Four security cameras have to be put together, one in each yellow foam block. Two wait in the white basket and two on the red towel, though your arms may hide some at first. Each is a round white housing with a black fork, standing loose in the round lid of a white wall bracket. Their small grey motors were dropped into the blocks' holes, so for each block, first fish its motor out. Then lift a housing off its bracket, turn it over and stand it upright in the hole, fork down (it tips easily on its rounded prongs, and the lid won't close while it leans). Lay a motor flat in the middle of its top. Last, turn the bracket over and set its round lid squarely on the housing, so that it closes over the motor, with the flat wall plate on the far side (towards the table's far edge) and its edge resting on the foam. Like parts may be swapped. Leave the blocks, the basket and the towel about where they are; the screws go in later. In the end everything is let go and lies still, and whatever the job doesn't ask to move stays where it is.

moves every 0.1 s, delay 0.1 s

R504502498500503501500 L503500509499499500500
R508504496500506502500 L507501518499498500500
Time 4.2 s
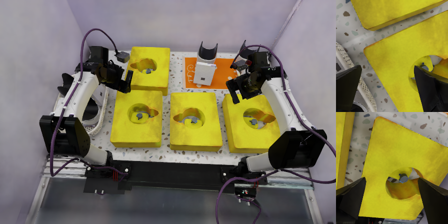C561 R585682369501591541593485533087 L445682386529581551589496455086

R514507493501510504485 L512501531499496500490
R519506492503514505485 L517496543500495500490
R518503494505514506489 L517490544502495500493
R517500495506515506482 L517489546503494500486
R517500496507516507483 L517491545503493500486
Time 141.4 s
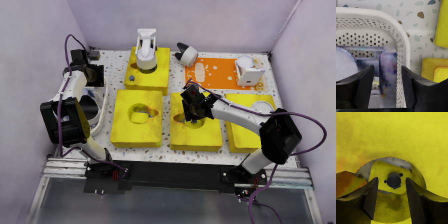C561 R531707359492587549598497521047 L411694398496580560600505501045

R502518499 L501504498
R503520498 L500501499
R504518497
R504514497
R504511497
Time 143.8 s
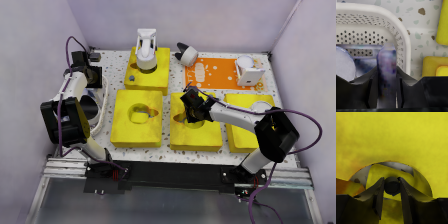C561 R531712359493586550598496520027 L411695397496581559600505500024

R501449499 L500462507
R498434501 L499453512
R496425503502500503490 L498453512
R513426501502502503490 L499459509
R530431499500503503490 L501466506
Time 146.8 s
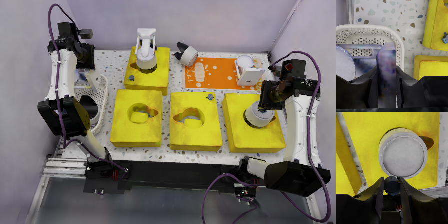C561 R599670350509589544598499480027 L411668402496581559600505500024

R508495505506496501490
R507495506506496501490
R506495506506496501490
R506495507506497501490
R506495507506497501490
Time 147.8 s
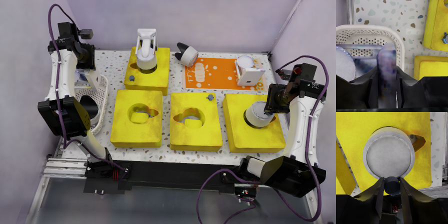C561 R605673348510589544598500478027 L411668402496581559600505500024

R499492507506496500490
R499492507505497500490
R499492506505497500490
R499493504504498500490
R499494503503499500490
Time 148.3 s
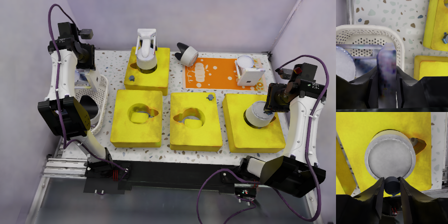C561 R605672350508588546598501481027 L411668402496581559600505500024

R500494502
R500495501
R500496501
R501496501
R501496501
R501497501
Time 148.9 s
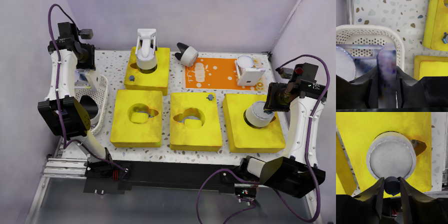C561 R604672350508588548598502482027 L411668402496581559600505500024

R500498500
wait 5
R500502507
R501503515
R501509519
R502516520
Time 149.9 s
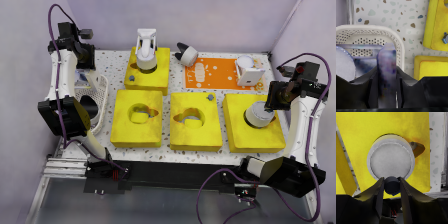C561 R605670352508587549598501482027 L411668402496581559600505500024

R501519517
R501521511
R500523506
R500524503497501501490
R500520502
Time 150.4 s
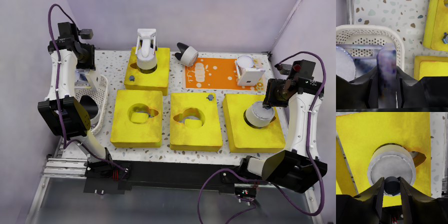C561 R605673356508586551598502482027 L411668402496581559600505500024

R500519501
R500518500
R499519500
R499519499
R500517499
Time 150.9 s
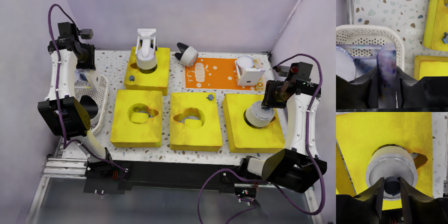C561 R606676357507586550598502482027 L411668402496581559600505500024

R499514499
R499511499
R499510499
R499511499
R499511498
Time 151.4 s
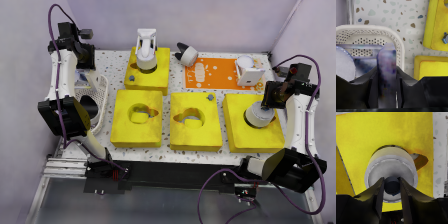C561 R606678357507586550598502482027 L411668402496581559600505500024

R499510498
R499506499
R500502500
hold
hold
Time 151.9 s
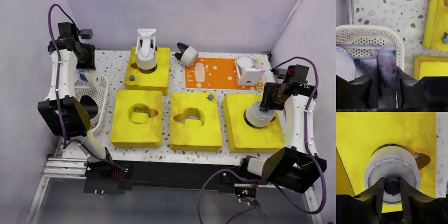C561 R605680357507587549598502482027 L411668402496581559600505500024

hold
R500501500500500500514 L507495500501499498490
R500501500500500500510 L515489500501499496490
R500501500500500500509 L527481500501499492490
L537475499501499489490
L538479498500499488490
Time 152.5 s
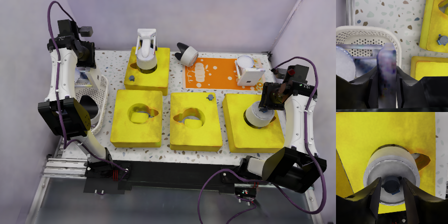C561 R605680357508587549598502481037 L414663403497580561600503502024

R500498499 L543487497498498485490
R500496498501500499500 L546494497496498482490
R500493498502500499500 L550495498495498480490
R500491497504500498500 L554494499495498477490
R499488496505500498500 L555493499494498476490
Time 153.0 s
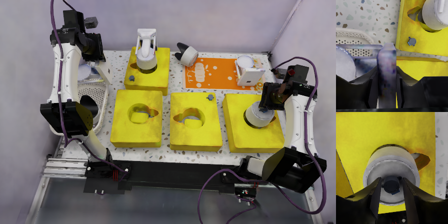C561 R605680357508587549598502481037 L428655403508578562599488503024

R499488496505501498500 L551494498494498477490
R500485496506501498500 L552494497493498477490
R500484495506501498500 L552494495492498476490
R500484495506501498500 L550493494492498478490
R500480493508501498500 L551492493491498477490
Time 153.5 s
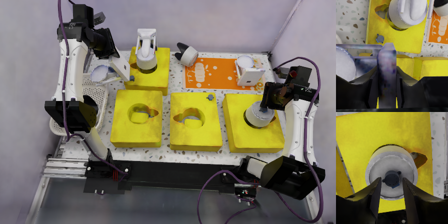C561 R605676356510583554598500481037 L445650403524577560594465507024

R500478492509501498500 L553492493490498476490
R500480493509501498500 L547494493490498478490
R495479496511501500500 L549495493488499477490
R491479499513501503500 L551495492487499476490
R491483501511501504500 L545496493488500479490
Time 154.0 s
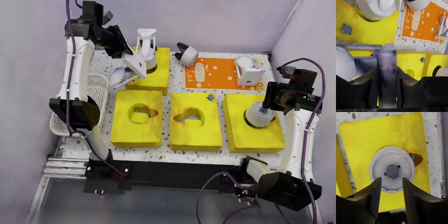C561 R604669353514576563598499480037 L461646401539574555583447513024

R484483506513500508500 L548497492487500478490
R478483510515498511500 L551496493485500477490
R480486511513498511500 L543496494487500480490
R475484513515496512505 L547497496486501478490
R473482516517496514505 L549498495484502477490
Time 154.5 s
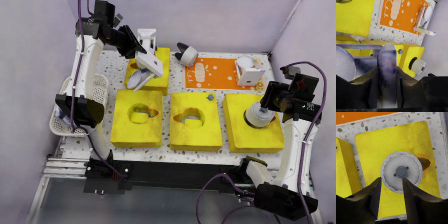C561 R600664354510568573597508478037 L476645399553571547571433522024

R476486514514496512500 L541498497487502480490
R474484514515496514500 L546499499486503479490
R473482516516495515500 L549499501485503478490
R477485514514496512500 L541497500488503481490
R475483515515495514505 L546499501486504480490
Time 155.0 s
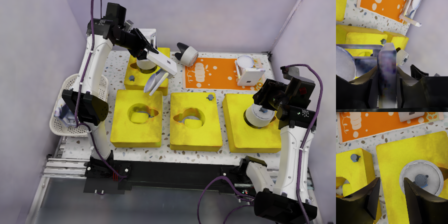C561 R592662358500557582595525483041 L489646398565567536558426534024

R473480516516494515505 L548499501484504478490
R478483514514495513500 L540498500486503481490
R476481513515494514500 L544498499484504480490
R474478514516494515500 L547498498482505479490
R470476514518493517506 L553499499479506477490
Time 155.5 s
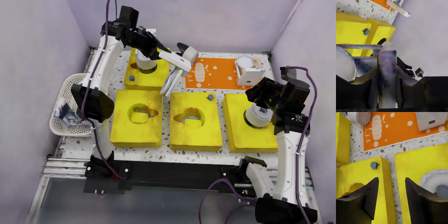C561 R585660363491544589591540490045 L502646399576560526545423545024

R468474515519492519506 L557500499477507475490
R469471514520492520507 L556497499476508475490
R470470513520492520500 L554492498477508475490
R470468512520491520500 L551490497476509475490
R471466510520491519500 L548488496477510476490
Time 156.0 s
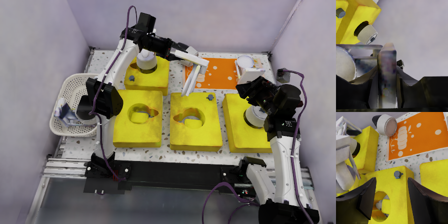C561 R575657368478525594581559503053 L521650400588547510531429563024

R479469507517493514500 L535487495483509481490
R479468505517493515500 L530486494484509483490
R479469504517493515500 L525485494486509485490
R482474502514493512500 L520485494489508487490
R483474501514493512500 L518489492490508489490
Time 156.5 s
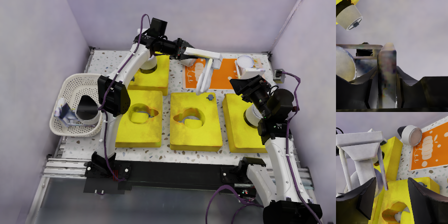C561 R567652371469506595568571518054 L533648401595532499522438575024

R486474501513494511500 L515493491491508491490
R485478501512494511500 L513494491492508492490
R488483500510495508500 L510497492493507493490
R491483500509496507500 L507499492494507495490
R492483500509497506500 L505498491496506496490
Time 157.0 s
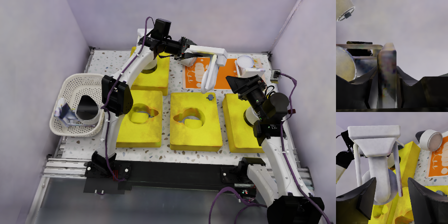C561 R562647372464492593557577529054 L537646401597525495520441579024

R491484500509496507500 L504500491496506497490
R492487500507497505500 L504500491497506497490
R494488500507498505500 L504500491497506497490
R495486500507498505500 L504501492497505497490
R497489500506499504500 L503501494498504498490
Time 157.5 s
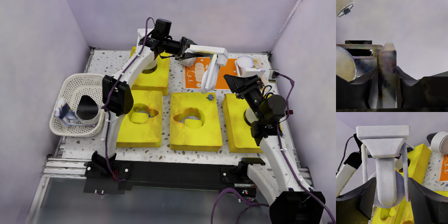C561 R559644371461483590551578536054 L538646400597523492521442579024

R499491501504500503500 L501501497
R501493501504501502500 L500504499
R501494501503501501500 L499504501
R501495501 L499504502
R501496501 L499503502
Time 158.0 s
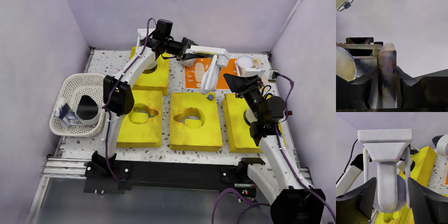C561 R558643371460479589548579539054 L538645398597521488522443579024

R501497501 L499503502
R501497501 L499503502
R501498501 L499503502
L499503501
L499502501
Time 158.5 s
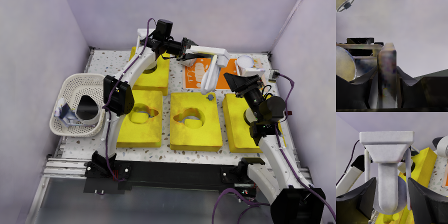C561 R558642372461478589548578540054 L538645398597521488522443579024

L499502501
L499502501
L499502501
L500502501
L500502501
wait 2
R493496502501500501500
R486493504502501501500
R479494509
R477494511503502501500
